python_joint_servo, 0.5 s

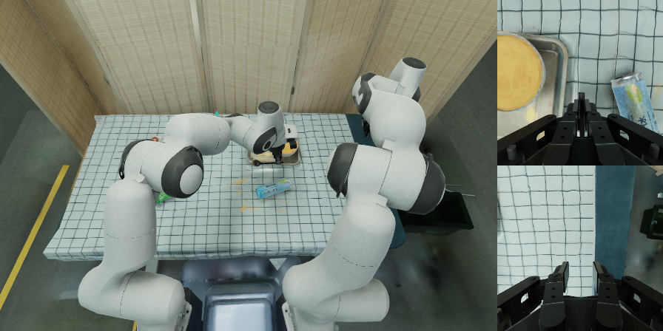R joints -9 21 -18 -99 7 118 -76, 587 -527 240, 0 0 -100, 3 -100 0, 30. L joints -10 39 -29 -99 13 141 1, 557 -172 95, 1 -20 -98, -100 -6 1, 5. Camera -110 -26 1099, 54 -1 -84, -1 -100 1
right.servo_j([-0.165, 0.361, -0.309, -1.721, 0.117, 2.062, -1.329])
right.gripper.move(0.030)
left.servo_j([-0.167, 0.687, -0.498, -1.731, 0.224, 2.456, 0.010])
left.gripper.move(0.005)

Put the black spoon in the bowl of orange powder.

left.servo_j([-0.224, 0.963, -0.544, -1.226, 0.100, 2.413, 0.033])
left.gripper.move(0.000)
